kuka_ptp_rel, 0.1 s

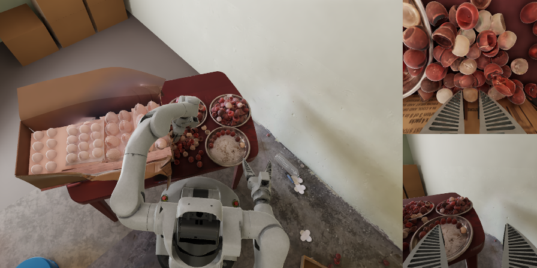R joints -142 5 9 -166 5 -24 6, 360 -268 202, 94 -2 -35, -3 -100 0, 119. L joints -31 1 142 -59 -64 53 -54, 542 178 44, -9 27 -96, -97 -26 1, 28. Camera -152 -1 1328, 50 1 -87, 7 -100 2

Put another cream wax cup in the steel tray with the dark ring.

L: PTP_REL {A1 -0.25, A2 0.09, A3 -0.05, A4 -0.22, A5 -0.01, A6 0.03, A7 0.04}
L: GRIP(22.0)
